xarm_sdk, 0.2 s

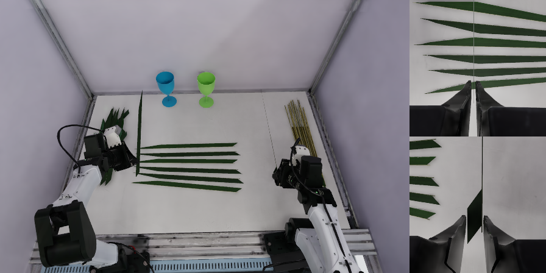R 221 -301 108, 76 11 -64, -7 -97 -25, 21. L 354 236 121, 56 -46 -69, -12 -87 48, 2. Camera -132 26 985, 54 -7 -84, -14 -99 -1
right.set_servo_cartesian([221.0, -301.0, 108.3, -158.7, -46.6, -20.0])
right.set_gripper_position(194)
left.set_servo_cartesian([354.1, 236.3, 120.9, 145.2, -33.1, 12.8])
left.set_gripper_position(20)

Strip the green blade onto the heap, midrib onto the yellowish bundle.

right.set_servo_cartesian([230.6, -378.2, 106.5, -174.3, -50.3, -4.9])
right.set_gripper_position(94)
left.set_servo_cartesian([359.8, 302.6, 107.1, 153.3, -33.6, 4.2])
left.set_gripper_position(0)
